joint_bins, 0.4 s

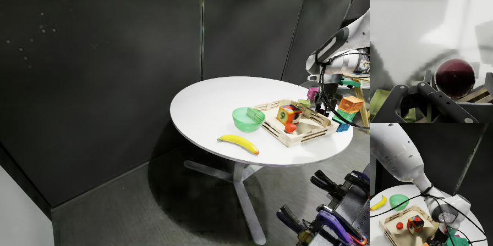R joints -31 57 -20 -79 15 123 -101, 454 -506 29, -17 7 -98, -74 65 18, 74. Camera 198 525 542, 69 -46 -56, -57 -82 -4

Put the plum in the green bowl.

128 128 128 127 128 128 128 204
